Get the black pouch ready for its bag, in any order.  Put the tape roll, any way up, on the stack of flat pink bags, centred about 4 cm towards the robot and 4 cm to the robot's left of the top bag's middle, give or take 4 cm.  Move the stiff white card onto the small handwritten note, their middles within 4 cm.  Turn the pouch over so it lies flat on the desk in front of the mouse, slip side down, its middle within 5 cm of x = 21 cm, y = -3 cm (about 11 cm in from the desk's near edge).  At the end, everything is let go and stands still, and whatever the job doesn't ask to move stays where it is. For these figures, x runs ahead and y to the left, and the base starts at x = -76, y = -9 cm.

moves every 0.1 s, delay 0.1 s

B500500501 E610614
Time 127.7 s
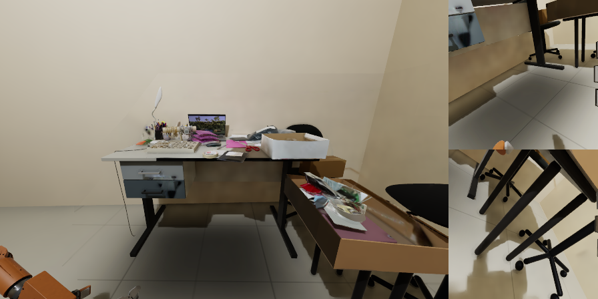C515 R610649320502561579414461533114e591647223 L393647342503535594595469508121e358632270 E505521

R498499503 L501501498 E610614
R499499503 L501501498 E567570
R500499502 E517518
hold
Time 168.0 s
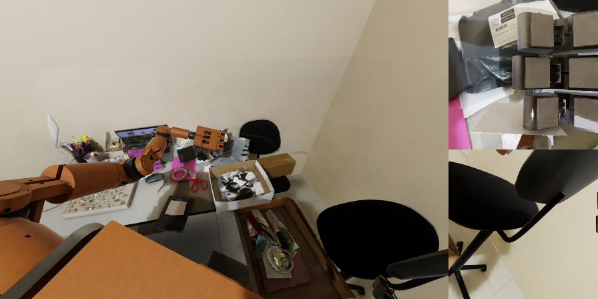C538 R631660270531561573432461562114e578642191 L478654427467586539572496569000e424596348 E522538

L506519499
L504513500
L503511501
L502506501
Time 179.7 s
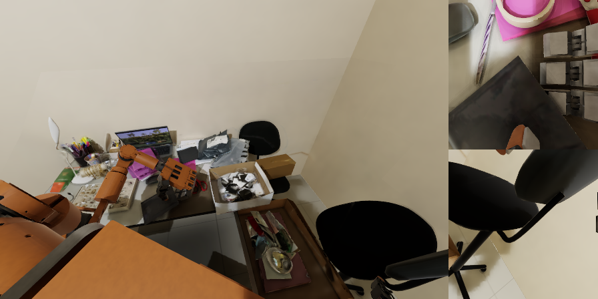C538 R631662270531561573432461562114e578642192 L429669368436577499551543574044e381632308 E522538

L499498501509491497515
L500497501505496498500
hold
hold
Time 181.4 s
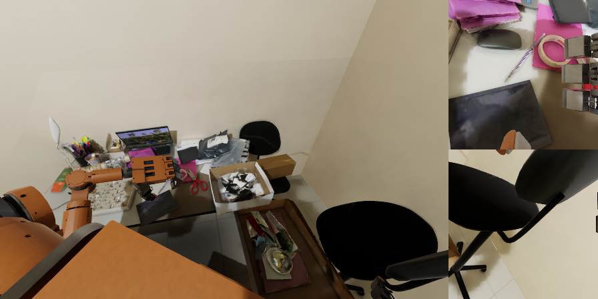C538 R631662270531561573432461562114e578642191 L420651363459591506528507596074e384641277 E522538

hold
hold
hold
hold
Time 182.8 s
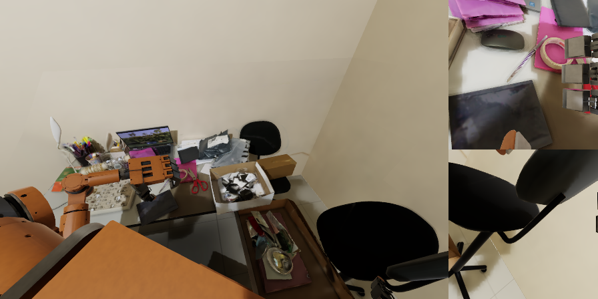C538 R631662270531561573432461562114e578642192 L419651363460591506527505596074e384641275 E522538

done
